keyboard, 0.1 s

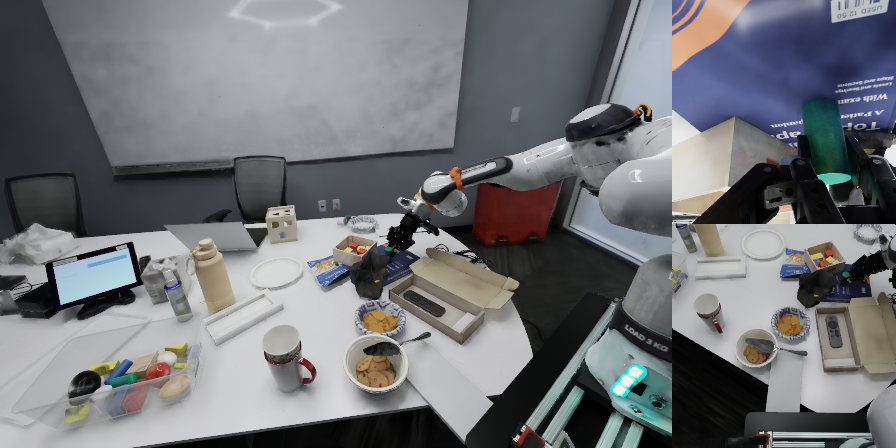R 166 541 897, -60 77 -22, 34 0 -94, 30. Camera 626, -3 41 91, 100 7 0

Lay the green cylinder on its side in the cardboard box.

> r1 x30
